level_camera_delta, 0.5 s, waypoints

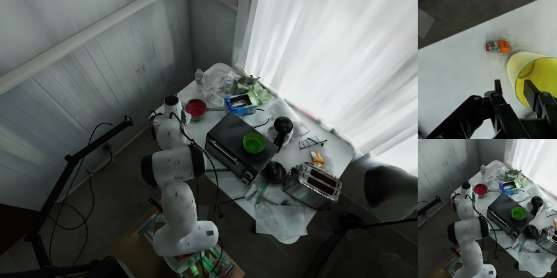R -193 1171 671, -3 99 11, -43 -11 89, 35. Camera 1268, 0 89 45, 100 0 0

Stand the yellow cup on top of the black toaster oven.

R495514498500501502500
